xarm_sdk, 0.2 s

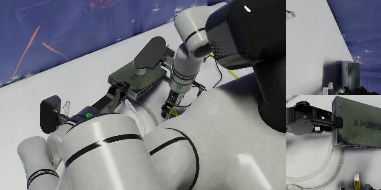R 262 -17 52, 9 4 -100, 47 -88 1, 46. L 354 84 74, 48 -77 -42, 20 -37 91, 26. Camera -116 247 896, 46 -21 -86, -42 -91 0
right.set_servo_cartesian([261.8, -16.7, 52.2, 179.5, -5.6, 27.9])
right.set_gripper_position(592)
left.set_servo_cartesian([354.2, 84.0, 74.4, 114.9, -1.6, 31.3])
left.set_gripper_position(332)

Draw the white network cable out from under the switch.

right.set_servo_cartesian([276.3, 15.6, 41.1, 180.3, -5.7, 27.8])
right.set_gripper_position(811)
left.set_servo_cartesian([354.1, 83.8, 74.4, 114.9, -1.6, 31.3])
left.set_gripper_position(134)
